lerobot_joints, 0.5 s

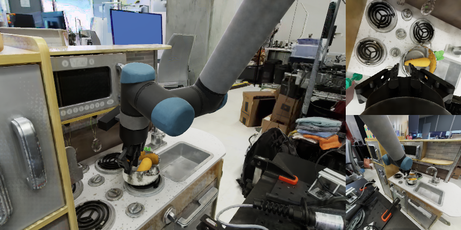R joints -186 -45 105 -162 -93 -27, 658 55 104, 21 -7 -98, 34 -93 14, 30. Camera 223 390 473, 60 -71 -36, -75 -66 4
{"j1.pos": -186.0, "j2.pos": -44.6, "j3.pos": 104.7, "j4.pos": -162.5, "j5.pos": -92.7, "j6.pos": -26.8, "grip.pos": 35}

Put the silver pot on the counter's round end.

{"j1.pos": -185.8, "j2.pos": -40.6, "j3.pos": 102.6, "j4.pos": -164.4, "j5.pos": -92.7, "j6.pos": -26.7, "grip.pos": 0}
